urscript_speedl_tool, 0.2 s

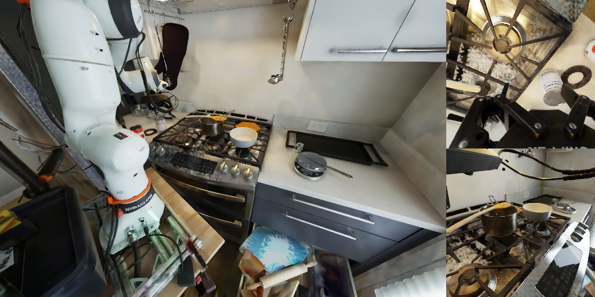R -417 378 928, 1 97 23, -99 4 -11, 89. Camera 570, -1 59 81, 100 2 0

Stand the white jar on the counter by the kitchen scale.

speedl(in_tool([-0.079, 0.092, 0.077, -0.09, -0.02, -0.27]), a=5)
rq_move(0)
